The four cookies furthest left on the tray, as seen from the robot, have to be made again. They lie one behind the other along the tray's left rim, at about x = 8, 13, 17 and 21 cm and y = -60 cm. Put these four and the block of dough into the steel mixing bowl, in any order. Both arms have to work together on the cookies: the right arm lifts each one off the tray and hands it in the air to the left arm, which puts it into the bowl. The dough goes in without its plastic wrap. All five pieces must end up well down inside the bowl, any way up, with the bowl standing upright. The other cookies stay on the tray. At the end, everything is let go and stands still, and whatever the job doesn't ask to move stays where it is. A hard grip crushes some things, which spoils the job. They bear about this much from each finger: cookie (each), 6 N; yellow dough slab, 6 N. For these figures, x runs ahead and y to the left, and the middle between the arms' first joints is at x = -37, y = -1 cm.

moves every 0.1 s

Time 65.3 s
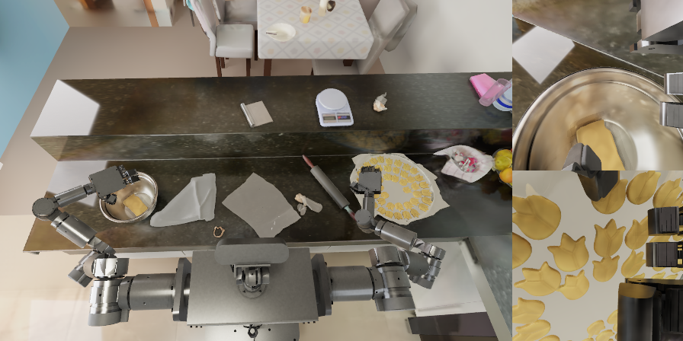C561 R648808405528594517439531427041e662750301 L358769380465593511545506589074e360763305

R504499514507489514500
R506503513506490512500
R505507512506490511500
R502507506504494506500
R500505501
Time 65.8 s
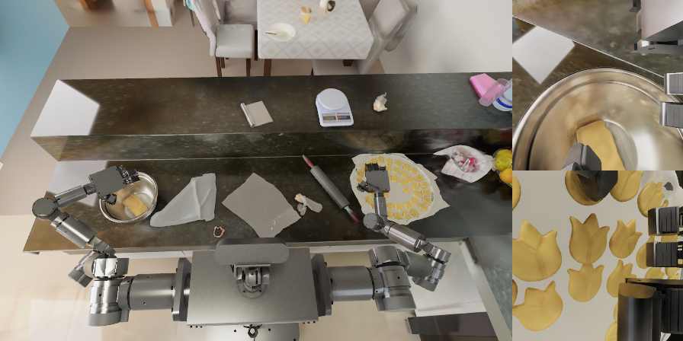C561 R650810411507596527445526421041e663748298 L358769380465593511545506589074e360763305

R498504500
R498503500
R501501497500504499500
R503500494500508499500
R504500492500511500500
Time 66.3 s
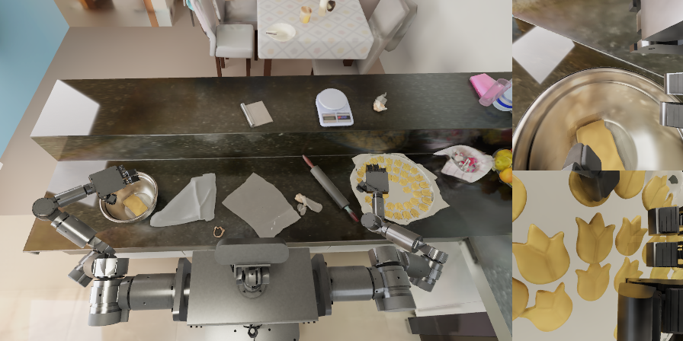C561 R651811409510596526438527426040e662750298 L358769380465593511545506589074e360763305

R505500490501513500500
R503500492501511501500
R503499493500509500500
R501498497500504500500
R498497501
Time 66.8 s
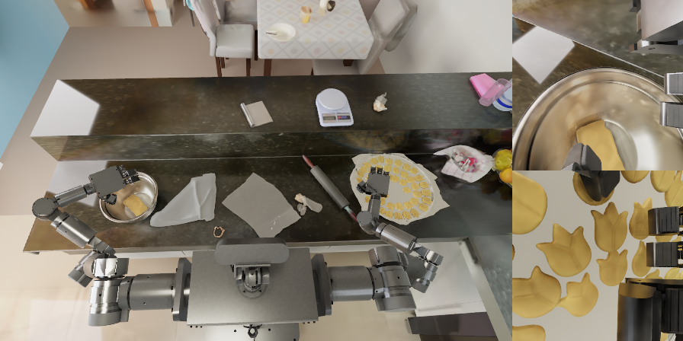C561 R653811406513596524427526436040e660753298 L358769380465593511545506589074e360763305

R498492502
R497488503
R496492499496498497500
R494497495491495495500
R493499494488493495500
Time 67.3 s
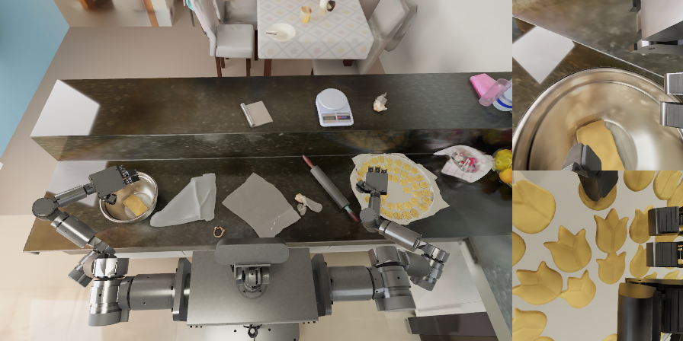C561 R651809405517597515432522430041e663748299 L358769380465593511545506589074e360763305

R494499492486493494500
R494498493488494495500
R494499494489494496500
R497502497494496498500
R499505500
